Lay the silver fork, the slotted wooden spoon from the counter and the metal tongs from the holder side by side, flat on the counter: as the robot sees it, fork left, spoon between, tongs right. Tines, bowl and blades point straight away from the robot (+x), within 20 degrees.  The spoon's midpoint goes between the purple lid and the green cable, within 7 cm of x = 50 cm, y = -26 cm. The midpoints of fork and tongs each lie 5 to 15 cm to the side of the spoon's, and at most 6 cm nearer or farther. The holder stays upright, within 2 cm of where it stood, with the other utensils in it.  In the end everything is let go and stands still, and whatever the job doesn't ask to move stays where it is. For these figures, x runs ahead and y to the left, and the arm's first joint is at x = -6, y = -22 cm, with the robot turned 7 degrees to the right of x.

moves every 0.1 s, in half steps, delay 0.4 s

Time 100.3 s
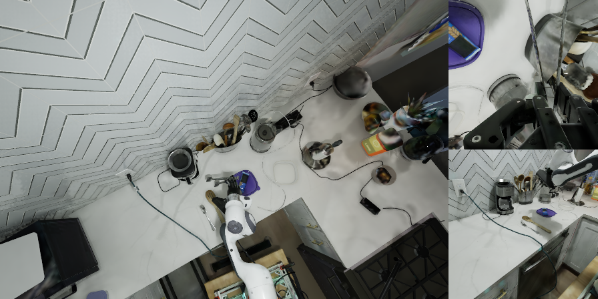C576 R514813289500572569447441561021e548750135

R497532444483538536490
R497532446484538538490
R499532445484540538490
R500530447484540538490
R502530446484540538490
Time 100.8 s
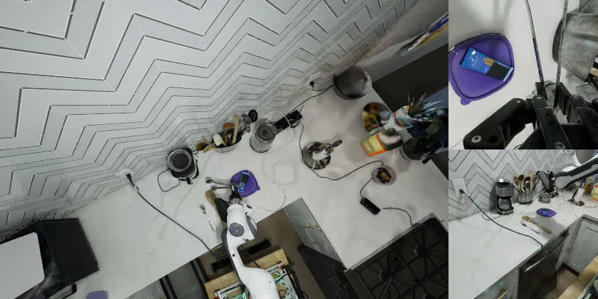C576 R517823279501580561477441578021e551749130

R500530447484540538490
R501530449484540538490
R501528449483540536490
R503528450483540536490
R501528451484540538490
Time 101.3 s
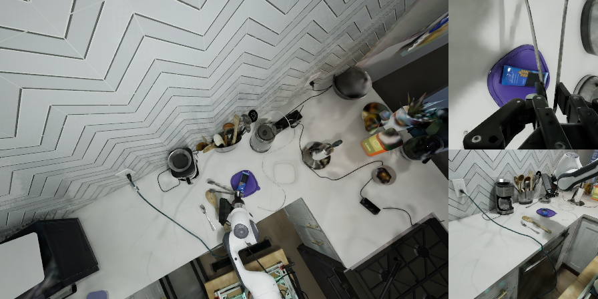C576 R520833268497586551514450586021e555748126

R501526451484540538490
R504526452486540537490
R505526454486540537490
R506526457486542537490
R505528462488542538490
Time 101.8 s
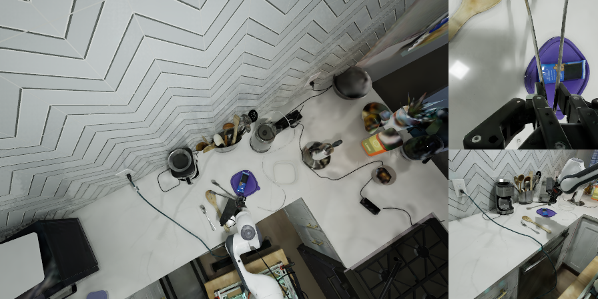C576 R522842258491590542542465584021e557748123

R503528467488542538490
R502528476491540535490
R499528485493538534490
R496524495494534530490
R494522500496532529490
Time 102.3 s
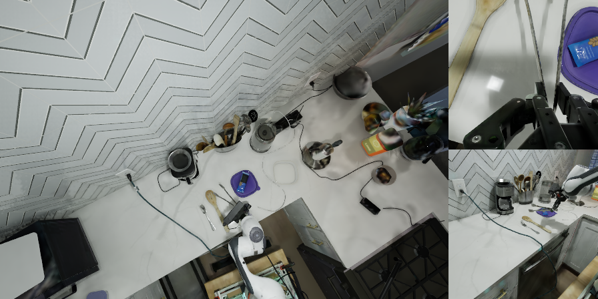C576 R525852247481592533567488573021e560748120

R490518508499524522490
R490520512504518516490
R489518517505512509490
R491520522508506504490
R495518527509502501490
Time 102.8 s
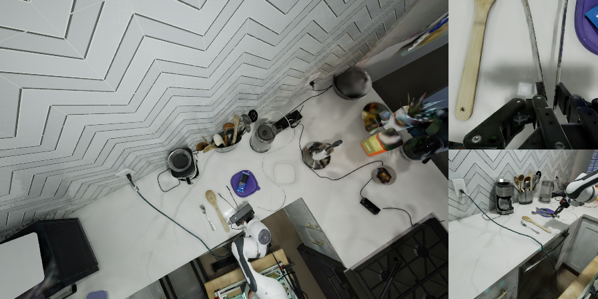C576 R526862240471591529582508556021e562748120

R496518531510500498490
R497514533510500498490
R497512533510500498490
R498502535510500498490
R500500534509500497490
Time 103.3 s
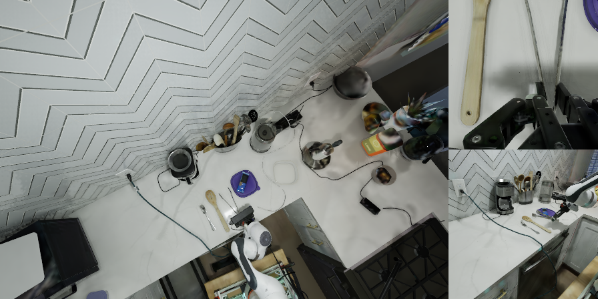C576 R525868237469590530584511553021e562748121

R501504532508498497490
R500506530508498497490
R500510530508498497490
R500510530507500495490
R500510530507500495490
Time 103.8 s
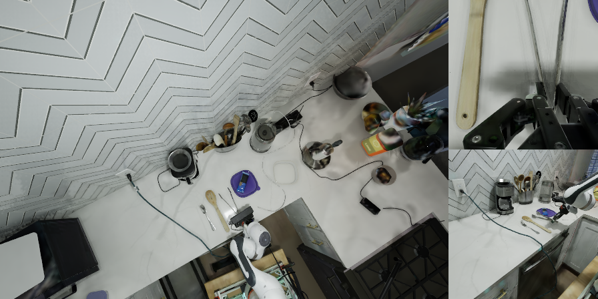C576 R525870238469590530584511553021e561749123

R500506530507500495521
R500502530509498495521
R503498531509498495521
R501494533509500497513
R501490533509500497505
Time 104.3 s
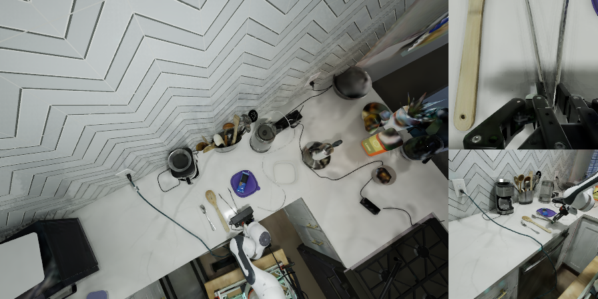C576 R524873237468590530584512553025e560749125

R501488533509500497500
R500490530508500497500
R499492526
R499494520
R500498513
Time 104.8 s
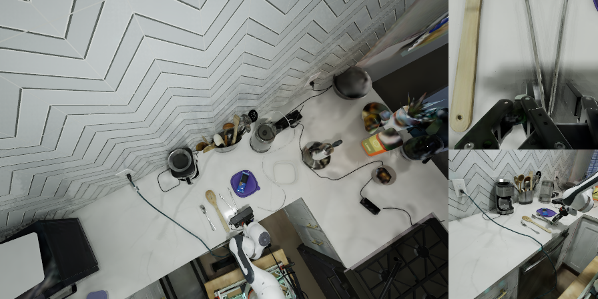C576 R525873238469590532584510553042e559749126

R499500504
hold
hold
hold
R499498496
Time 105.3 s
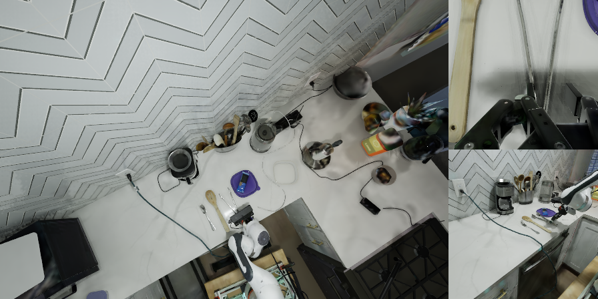C576 R525872242470589534584508553042e557749127

R499498496
R499498496
R499498496
R499498496
R499498496
R499498496
R499498496
R499498496
R499498496
R499498496
R502490495
R504480492
R507462489
R511450483
R515434476
R518424472
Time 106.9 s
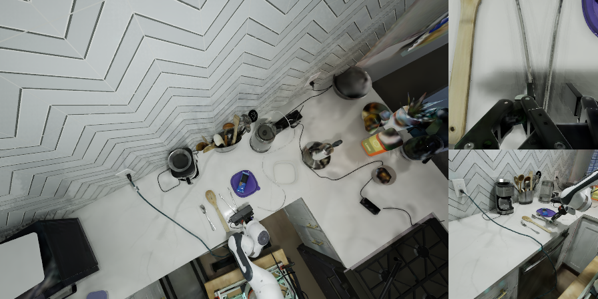C576 R525871242470589534584508554042e559749125

R519422470
R521424469
R517440470
R516454475
R512476481
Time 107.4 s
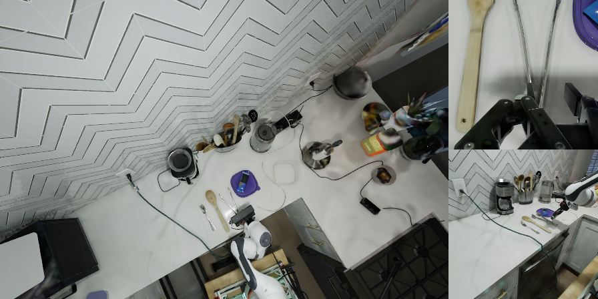C576 R526860241469589534584508554042e563749118

R509494484494502496500
R509506488494502496500
R509510490494502496500
R509510490496502495500
R510510492496502495500
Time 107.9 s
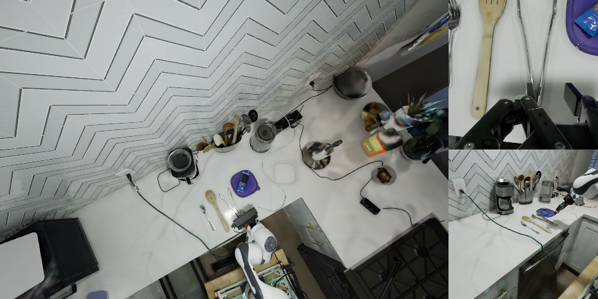C576 R527850238468588535584509554042e566749109

R508508493
R505506496
hold
hold
hold
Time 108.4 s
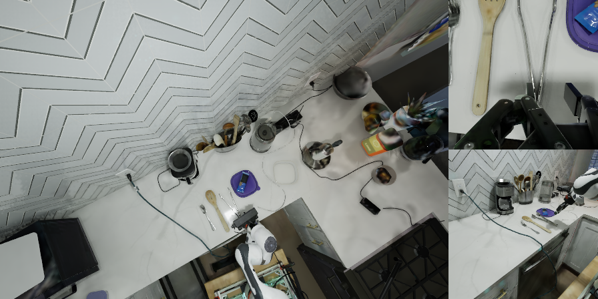C576 R528851237469589534584509554042e566749108

hold
hold
hold
hold
hold
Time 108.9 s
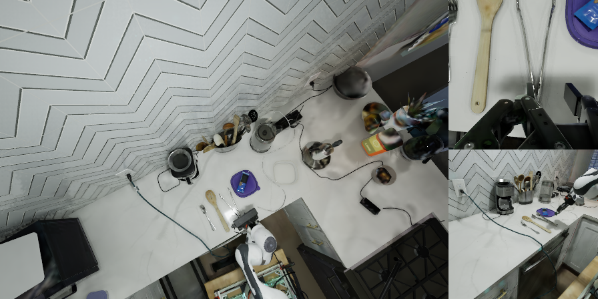C576 R528851237470589533584509553042e566749108

hold
hold
hold
hold
hold
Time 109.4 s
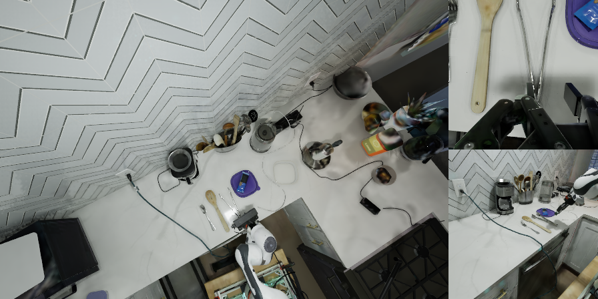C576 R528851237470589533584509553042e566749108

hold
hold
hold
hold
hold
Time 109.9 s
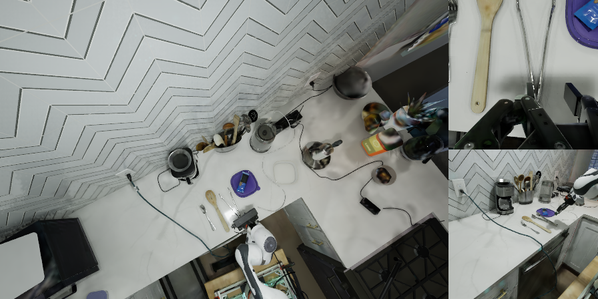C576 R528851237470589533584509553042e566749108

done
